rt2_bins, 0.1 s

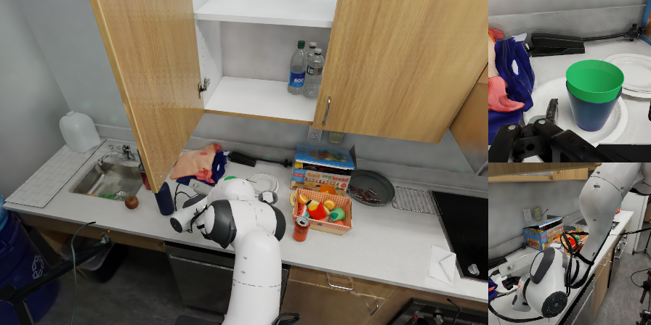R 733 283 112, 91 -26 -31, -27 -96 0, 88. Camera -143 -23 1122, 72 16 -67, 22 -98 0

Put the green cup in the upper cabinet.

0 137 126 126 128 128 128 1
